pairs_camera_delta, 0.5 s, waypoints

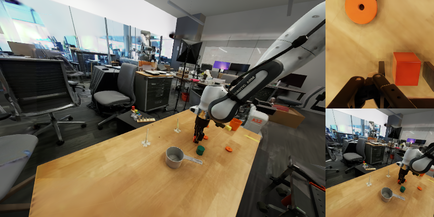R 212 194 648, -12 89 43, -16 41 -90, 56. Camera 452, 12 -89 -44

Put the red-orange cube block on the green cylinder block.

position x=+2 y=+1 z=-1 rotation rx=+0.2 ry=+0.6 rz=-0.2 grip=-45
